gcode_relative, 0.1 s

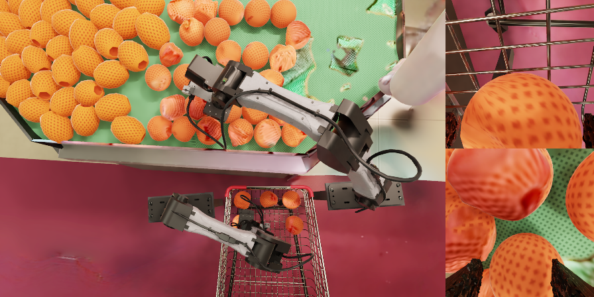R 281 122 101, 11 25 -96, 90 -44 -1, 53. L -101 116 -455, 6 19 -98, -98 22 -1, 93. Camera 15 30 896, 17 11 -98, -7 -99 -12

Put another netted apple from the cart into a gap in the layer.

T1 G91 G1 X0.8 Y0.1 Z-4.5 A-0.6 B0.2 C0.0 S45.1
T2 G91 G1 X0.0 Y0.0 Z0.0 A0.0 B0.0 C0.0 S94.0
